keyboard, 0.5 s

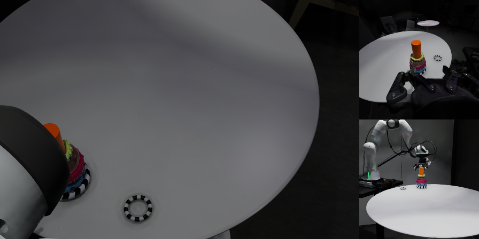R -310 784 424, 71 48 52, 56 6 -82, 88. Camera 938, -1 81 58, 100 1 0

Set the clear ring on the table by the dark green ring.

> d3 f19 w8 q4 l3
